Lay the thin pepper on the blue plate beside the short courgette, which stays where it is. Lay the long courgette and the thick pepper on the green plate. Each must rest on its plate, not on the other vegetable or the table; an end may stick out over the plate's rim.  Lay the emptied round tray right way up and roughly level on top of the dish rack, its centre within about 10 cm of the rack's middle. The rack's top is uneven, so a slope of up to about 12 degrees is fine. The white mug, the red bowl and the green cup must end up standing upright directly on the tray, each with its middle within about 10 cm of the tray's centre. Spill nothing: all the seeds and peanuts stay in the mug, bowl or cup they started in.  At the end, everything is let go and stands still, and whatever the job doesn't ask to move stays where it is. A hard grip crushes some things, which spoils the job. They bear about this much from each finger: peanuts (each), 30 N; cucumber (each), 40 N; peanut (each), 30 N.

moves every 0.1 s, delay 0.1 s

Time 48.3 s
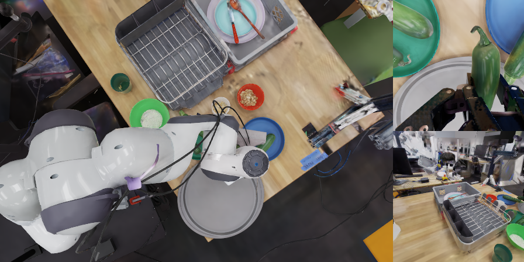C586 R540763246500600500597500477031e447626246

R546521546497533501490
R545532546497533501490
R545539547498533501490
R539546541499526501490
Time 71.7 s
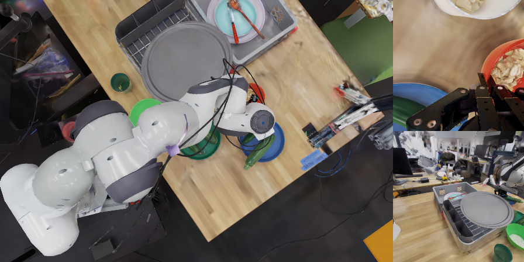C586 R553781293506597524527475593005e460646252

R499458500
R497453499
R493453498
R488466495498499503496
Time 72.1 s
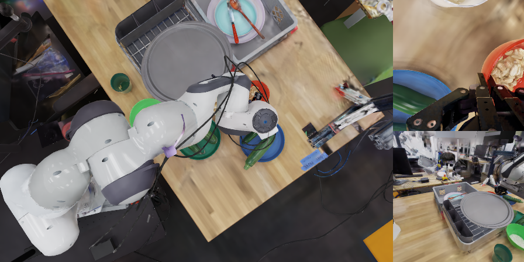C586 R556773295509596526527473592005e459643252

R485478492497499503496
R485488491497499503496
R485493491497499503496
R486494491497499503496
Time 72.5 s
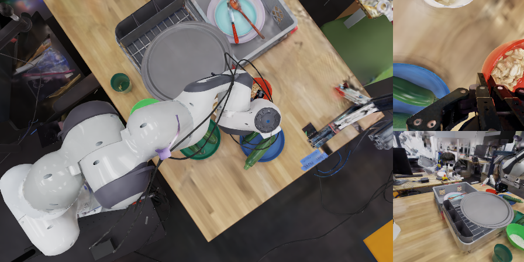C586 R557768296510596527527472592005e457640251

R487492492497498503496
R489491494497499503496
R492492496
R495495498
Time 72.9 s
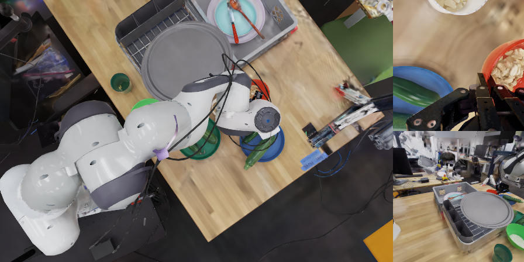C586 R554767294507597524527475593005e456639251

R498499499
hold
R501503500
R502502501
